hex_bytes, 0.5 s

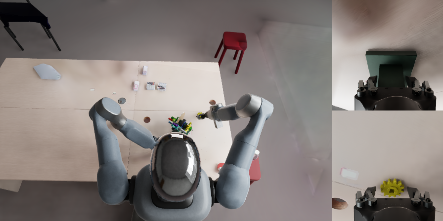R 275 1235 711, -20 86 46, -92 -1 -39, 69. L 85 1210 532, 37 74 55, -83 0 56, 64. Camera 1247, 1 85 52, 100 -1 0

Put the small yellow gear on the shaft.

7FB7FB7FB7FA7F47F1E6D7F98027FE7F77FB7FCEC6
